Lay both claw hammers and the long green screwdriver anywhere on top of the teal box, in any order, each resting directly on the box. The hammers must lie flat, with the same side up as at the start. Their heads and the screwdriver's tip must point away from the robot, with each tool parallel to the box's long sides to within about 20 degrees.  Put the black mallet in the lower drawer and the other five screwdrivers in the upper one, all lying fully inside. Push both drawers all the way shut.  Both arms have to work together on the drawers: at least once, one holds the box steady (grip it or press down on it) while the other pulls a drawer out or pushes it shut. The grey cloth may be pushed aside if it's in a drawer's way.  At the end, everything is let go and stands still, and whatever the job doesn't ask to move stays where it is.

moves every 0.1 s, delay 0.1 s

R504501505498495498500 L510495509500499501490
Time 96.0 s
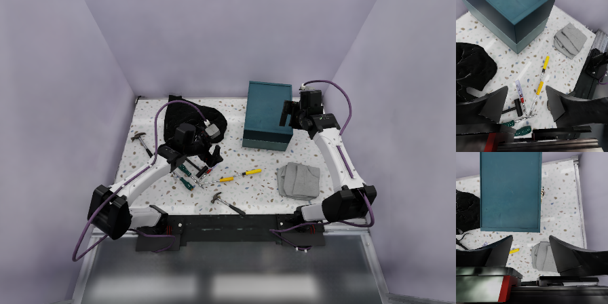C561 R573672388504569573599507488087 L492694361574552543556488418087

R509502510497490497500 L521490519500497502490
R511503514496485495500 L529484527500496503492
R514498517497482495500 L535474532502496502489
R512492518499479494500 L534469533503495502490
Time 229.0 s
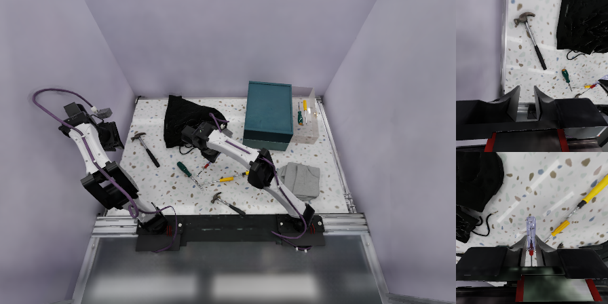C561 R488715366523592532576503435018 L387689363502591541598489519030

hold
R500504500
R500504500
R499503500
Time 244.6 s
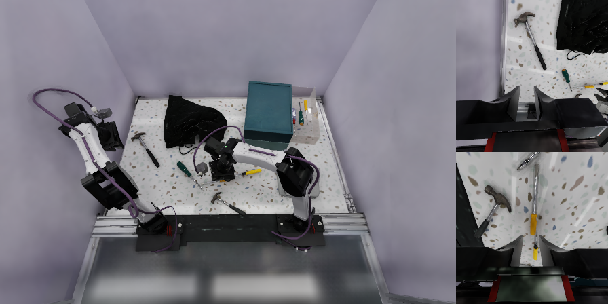C561 R499724343479598494480501598038 L387689363502591541598489519030

R494512506502505503500
R495512505502505502500
R497513504501505501500
R497511504501505501500
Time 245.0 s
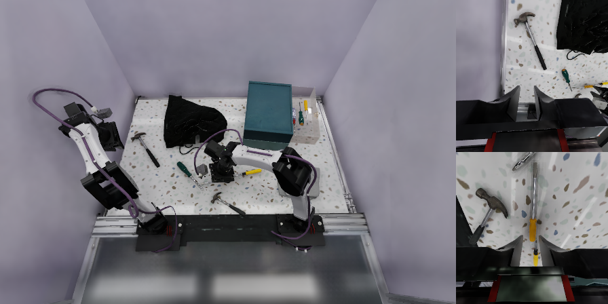C561 R497730344478597495481500598038 L387689363502591541598489519030

R498509504501505501500
R499508504501505501500
R498508504501505501500
R499508504501504500500
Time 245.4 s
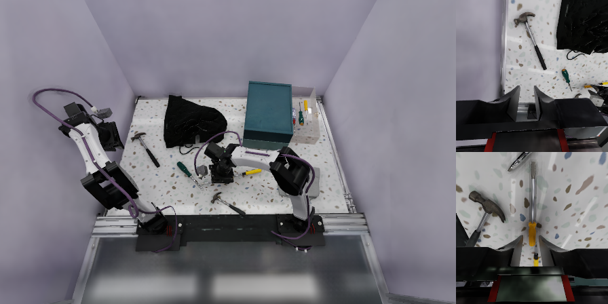C561 R497733344477597496483500598038 L387689363502591541598489519030

R499505504501504500500
R500502503501504500500
R500500503501504500500
R501499503501504500500
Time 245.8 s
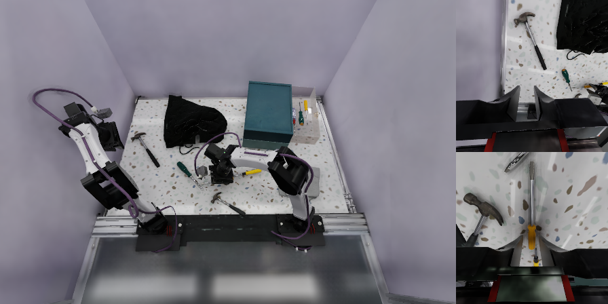C561 R497735344477597496483500599038 L387689363502591541598489519030

R501498503501504500500
R501498503501503500500
R501498503501503500500
R501498503
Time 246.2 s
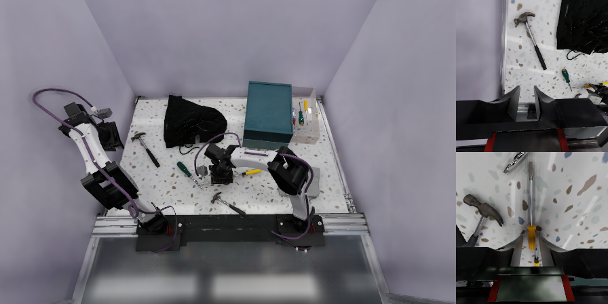C561 R497735344476597496485500599038 L387689363502591541598489519030

R501498503
R501498502
R501498502
R501498501
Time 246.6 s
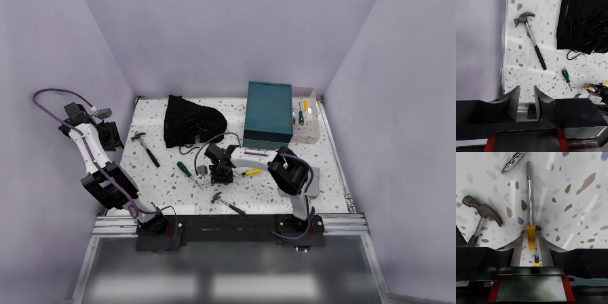C561 R497735344477597497486500599038 L387689363502591541598489519030

R500498501
R500498501
R499498501
R499498501
R499498500500499500462
R499498500500499500462
